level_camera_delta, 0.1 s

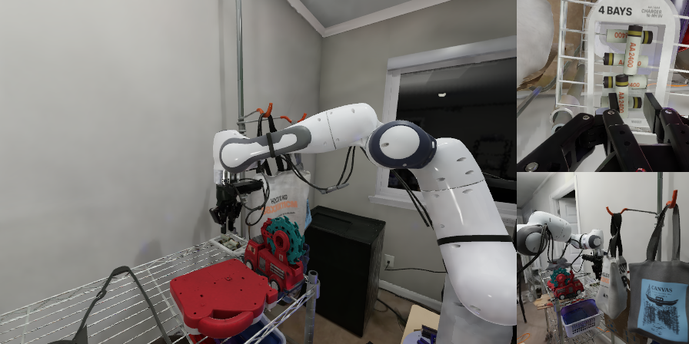R -111 327 700, 0 100 -4, -65 -3 -76, 29. Camera 385, 0 17 99, 100 0 0

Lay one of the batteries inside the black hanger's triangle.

R497503506505502500499
